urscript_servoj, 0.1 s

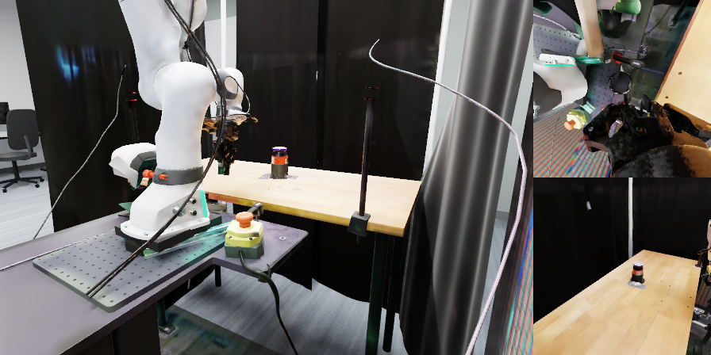R joints -12 -18 32 -168 12 136 80, 239 70 110, -28 -10 -95, 91 28 -30, 34. Camera -517 -625 339, 80 55 -24, 57 -82 0
servoj([-0.2015, -0.3058, 0.5577, -2.9330, 0.2176, 2.3676, 1.3968])
rq_move(151)

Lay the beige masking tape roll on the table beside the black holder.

servoj([-0.2184, -0.2605, 0.5678, -2.9066, 0.2126, 2.3831, 1.4450])
rq_move(152)
